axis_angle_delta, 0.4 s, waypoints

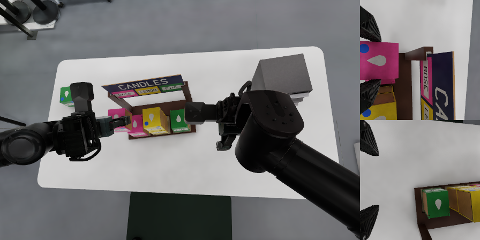R 442 -210 172, 0 25 -97, 100 3 0, 81. L 477 133 170, 40 4 -92, 9 -100 0, 62. Camera 305 -201 861, 24 16 -96, 4 -99 -15

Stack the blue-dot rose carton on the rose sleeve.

right position: -0.7 -3.4 -0.3; rotation: 0.91 0.05 -0.41 2.5; gripper: 8.1
left position: 0.3 -2.2 -0.4; rotation: -0.04 -0.45 0.89 1.2; gripper: 5.5
